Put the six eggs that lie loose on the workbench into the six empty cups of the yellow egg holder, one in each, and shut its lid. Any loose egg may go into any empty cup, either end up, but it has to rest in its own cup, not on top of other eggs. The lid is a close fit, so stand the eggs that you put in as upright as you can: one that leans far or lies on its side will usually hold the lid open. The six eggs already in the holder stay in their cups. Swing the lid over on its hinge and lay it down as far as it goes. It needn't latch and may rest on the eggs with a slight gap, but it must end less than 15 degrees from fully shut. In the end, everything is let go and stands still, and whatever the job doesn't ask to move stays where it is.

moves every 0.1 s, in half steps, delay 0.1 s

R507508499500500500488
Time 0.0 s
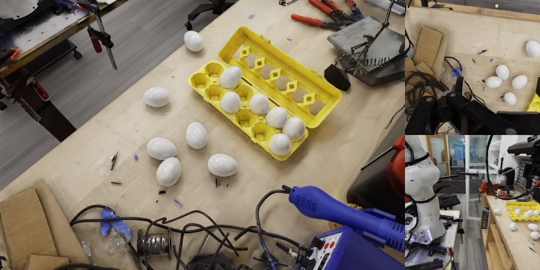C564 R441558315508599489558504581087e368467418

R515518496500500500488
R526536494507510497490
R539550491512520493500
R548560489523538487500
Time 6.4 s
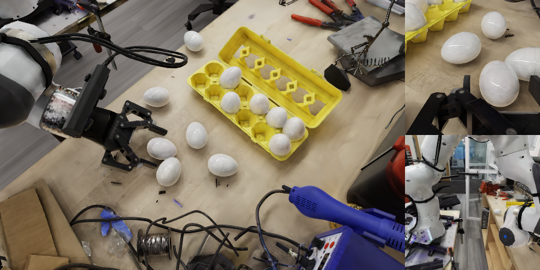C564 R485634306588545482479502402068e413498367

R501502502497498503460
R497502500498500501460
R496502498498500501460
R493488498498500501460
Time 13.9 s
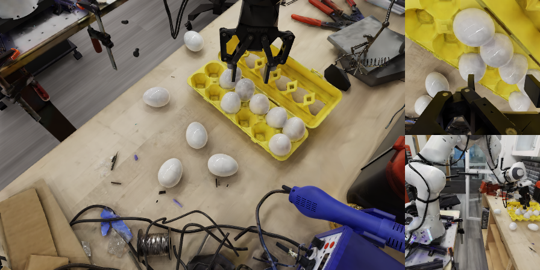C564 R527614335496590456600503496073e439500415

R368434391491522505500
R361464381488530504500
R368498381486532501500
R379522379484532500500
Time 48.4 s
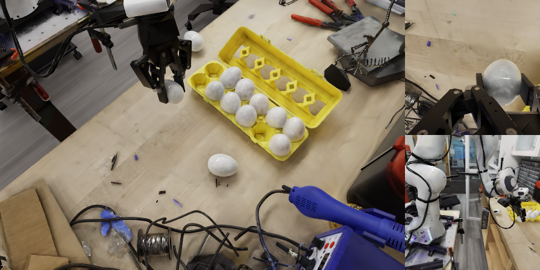C564 R490621332514588455561528574046e424485411

R509464524495422535490
R508468522492422535490
R506470523490422536490
R506472521486420534490
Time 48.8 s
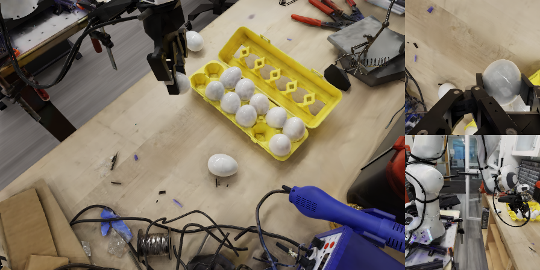C564 R493618335516590460521537591046e418481405

R506474521484418534490
R505476519479418535490
R504478517476418534490
R505480516474418534490
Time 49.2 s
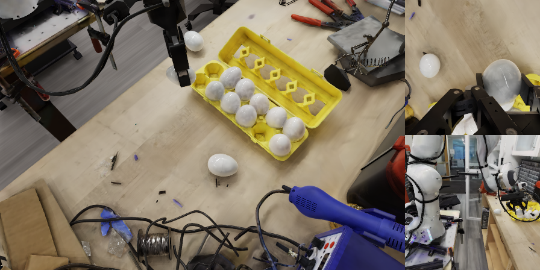C564 R496616339518589459470545584046e415480404

R505482516471418534490
R507482515468422534490
R508484517464424532490
R510484515458426531490
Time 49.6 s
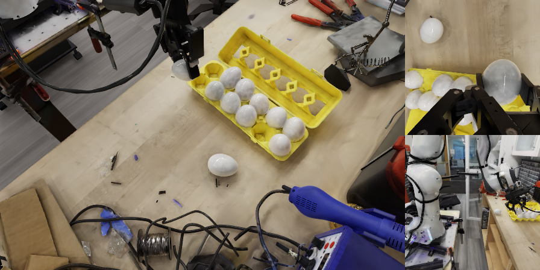C564 R498615341521587456436547561046e415480404

R510484512457430530490
R510488510454434529490
R512490508451438529490
R513494507446440528490
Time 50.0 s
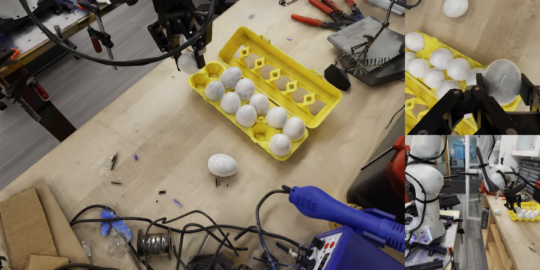C564 R500614344527581447412543521046e416480407

R516496507445442527490
R518500506442444526490
R519504508440448525490
R516508507442454524490
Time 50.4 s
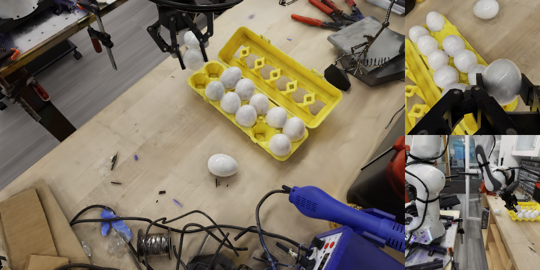C564 R502614346533568435406528481046e418480411

R513510513445460521490
R507512512454468519490
R505512509461474516490
R501512504470482511490
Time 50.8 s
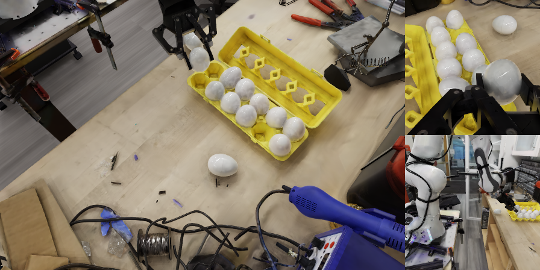C564 R505616347540553425410507457046e423484417

R500512503478486508490
R498508501487490503490
R498502501493492501490
R498496501496494498490
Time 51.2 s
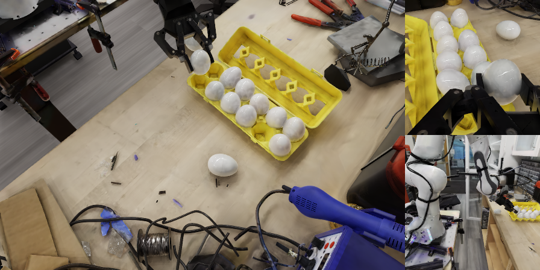C564 R505618348541549423412500453046e426486419

R500492500
R498492501
R498492501
R497494503
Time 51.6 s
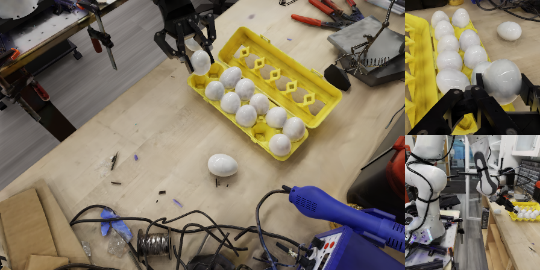C564 R505618347542548423413499451046e426486419

R494496502
R494496502
R496496501
R497494500
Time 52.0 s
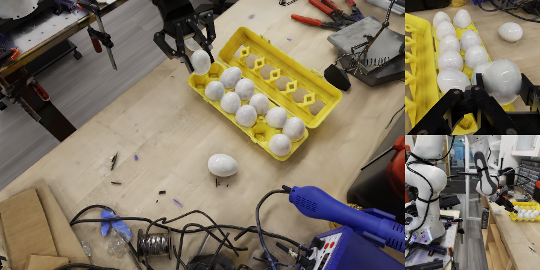C564 R505618348544547423413500451046e426486419

R497494500
R497494500
R498496501
hold
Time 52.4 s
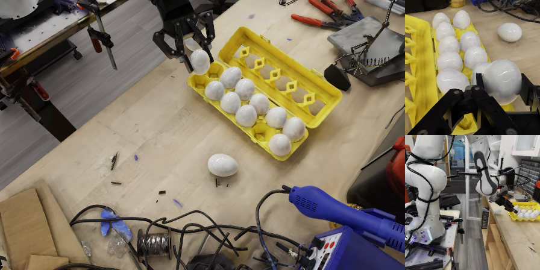C564 R505618348544547423413500451046e426486420

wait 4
R502510499
R502520496
R502532496498500501490
R502544496
